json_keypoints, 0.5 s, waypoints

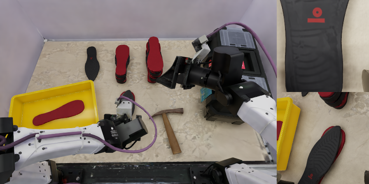R 315 -117 228, 59 69 -42, 41 -70 -58, 90. L 183 52 32, 60 -2 -80, -4 -100 -1, 89. Camera 0 -7 694, 49 -1 -87, -1 -100 0
{"right": {"points": [244.1, -200.2, 278.1, 292.1, -78.7, 259.6, 337.1, -155.8, 195.8]}, "left": {"points": [111.3, 54.3, 128.2, 180.8, -2.7, 31.8, 185.5, 106.4, 32.5]}}

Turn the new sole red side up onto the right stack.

{"right": {"points": [244.6, -200.3, 278.8, 291.9, -78.3, 260.2, 337.4, -155.8, 196.0]}, "left": {"points": [110.6, 54.7, 127.7, 181.6, 18.1, 31.8, 184.2, 86.9, 32.1]}}
